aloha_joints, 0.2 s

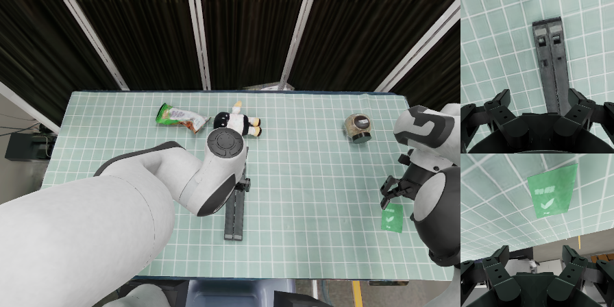R joints -6 32 -22 -110 0 95 -55, 363 -469 93, -70 17 -69, -30 -95 7, 77. L joints 10 -2 -38 -153 1 152 -67, 374 62 105, 2 2 -100, -11 -99 -2, 85. Camera 167 24 852, 39 4 -92, 12 -99 0
[0.171, -0.035, -0.655, -2.676, 0.018, 2.657, -1.173, 1.00, -0.107, 0.561, -0.376, -1.922, 0.004, 1.658, -0.963, 0.91]

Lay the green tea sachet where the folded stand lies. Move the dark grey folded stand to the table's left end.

[0.165, 0.144, -0.633, -2.611, 0.202, 2.716, -1.434, 1.00, -0.142, 0.700, -0.354, -1.798, -0.025, 1.617, -1.064, 0.91]
